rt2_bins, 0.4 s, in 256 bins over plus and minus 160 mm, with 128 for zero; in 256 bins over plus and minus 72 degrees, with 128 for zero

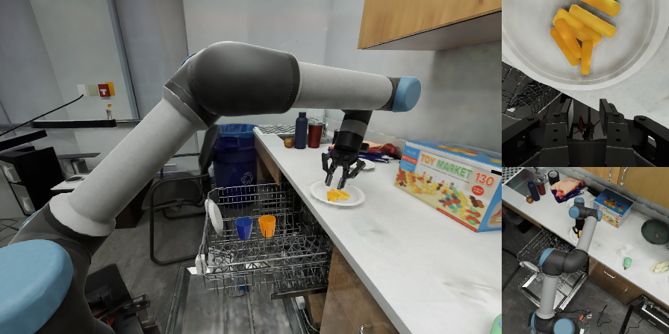R 683 -93 955, -50 -3 -86, 7 -100 -1, 28. Camera 93 -335 1234, 64 68 -36, 73 -69 -1

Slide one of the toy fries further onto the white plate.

0 130 129 101 128 128 123 188
